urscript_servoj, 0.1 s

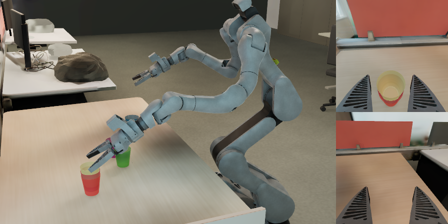R joints -73 -22 38 -130 22 -55 26, 531 -450 192, 88 6 -47, 7 -100 0, 119. L joints 28 41 2 -76 -38 44 -1, 751 517 138, 82 10 -57, 13 -99 0, 108. Base. Camera 621 1959 865, -11 -93 -34, -99 12 0
servoj([-1.2769, -0.3815, 0.6637, -2.2748, 0.3897, -0.9564, 0.4509]) # right
rq_move(2) # right
servoj([0.4884, 0.7181, 0.0284, -1.3198, -0.6698, 0.7731, -0.0255]) # left
rq_move(25) # left
set_base([0.000, 0.000, 0.0000])

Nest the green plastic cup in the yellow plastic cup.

servoj([0.5653, 0.7421, -0.0610, -1.4893, -0.7339, 0.8800, 0.0416]) # left
rq_move(21) # left
set_base([0.000, 0.000, -0.0003])
